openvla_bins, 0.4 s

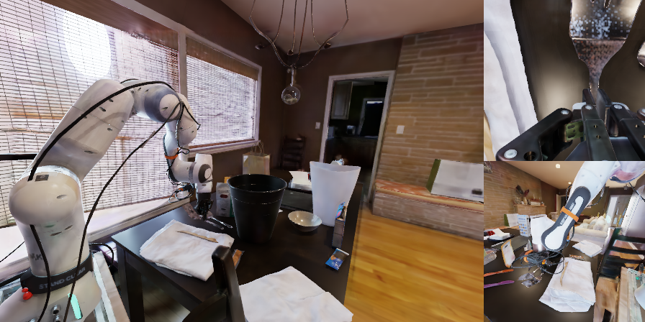R -200 300 1031, -4 98 20, 52 -16 84, 10. Camera 549, 3 -98 -20

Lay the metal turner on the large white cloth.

105 118 37 122 111 128 0
